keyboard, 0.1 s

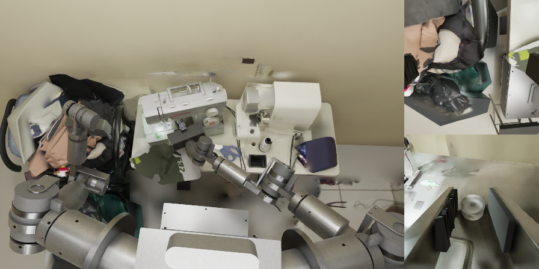R -102 1345 560, -33 50 80, 92 0 39, 27. L -458 1252 452, 2 100 1, 99 -2 -14, 96. Camera 1458, 1 94 35, 100 -1 0

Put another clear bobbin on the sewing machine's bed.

R> d2 r2 s3 x1
